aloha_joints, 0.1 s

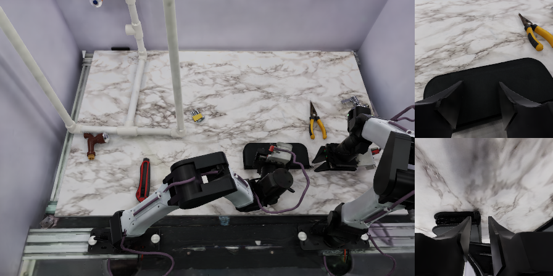R joints -15 89 46 -49 -7 74, 225 -304 32, -1 14 -99, -100 0 1, 28. L joints -75 134 68 52 -61 -13, 269 -152 47, 96 -24 -13, -24 -97 0, 54. Camera -193 82 942, 50 -2 -86, -2 -100 1
[-1.314, 2.338, 1.186, 0.902, -1.057, -0.223, 0.62, -0.269, 1.557, 0.798, -0.848, -0.129, 1.300, 0.32]

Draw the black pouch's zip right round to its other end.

[-1.327, 2.357, 1.178, 0.941, -1.057, -0.210, 0.63, -0.248, 1.598, 0.778, -0.777, -0.132, 1.312, 0.32]
